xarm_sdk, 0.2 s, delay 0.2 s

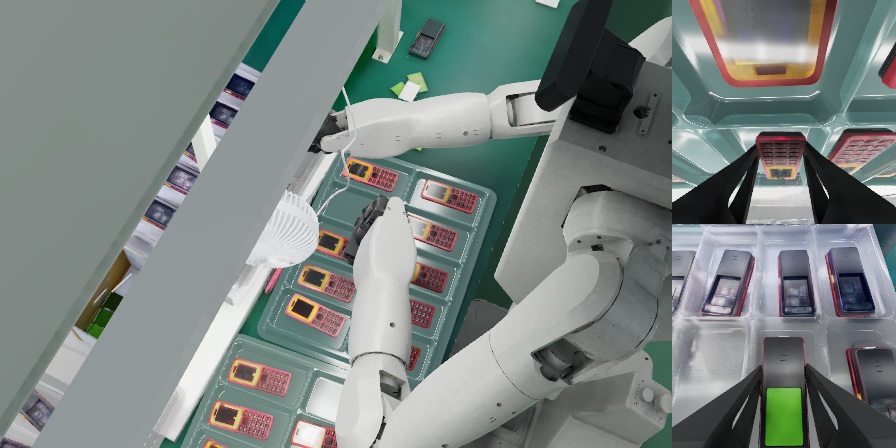R 695 -119 77, 73 -5 -68, -4 -100 2, 50. L 419 13 15, 27 2 -96, -4 100 1, 50. Camera 136 723 1604, 20 -42 -89, -91 -42 0
right.set_servo_cartesian([695.3, -118.5, 77.3, 178.1, -46.8, -1.0])
right.set_gripper_position(473)
left.set_servo_cartesian([418.6, 12.8, 15.0, 179.5, 15.6, -177.6])
left.set_gripper_position(471)

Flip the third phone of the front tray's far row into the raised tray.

right.set_servo_cartesian([695.5, -117.0, 77.6, 178.3, -46.9, -1.1])
right.set_gripper_position(558)
left.set_servo_cartesian([418.0, 11.6, 16.4, 180.0, 15.7, -177.5])
left.set_gripper_position(287)
